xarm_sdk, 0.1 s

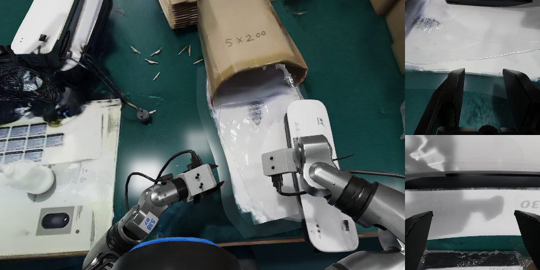R 242 -258 109, 4 -27 -96, 100 0 4, 77. L 243 -55 87, 36 -80 -48, -93 -32 -17, 36. Camera 107 -12 678, 38 -2 -92, -5 -100 0
right.set_servo_cartesian([242.3, -258.3, 108.7, 177.5, 15.4, 89.2])
right.set_gripper_position(802)
left.set_servo_cartesian([243.1, -54.8, 86.6, -160.8, -59.5, -88.0])
left.set_gripper_position(371)

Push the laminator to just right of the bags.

right.set_servo_cartesian([244.5, -239.4, 85.5, 177.3, 17.8, 89.0])
right.set_gripper_position(798)
left.set_servo_cartesian([242.0, -14.9, 88.7, -167.7, -61.6, -76.5])
left.set_gripper_position(486)
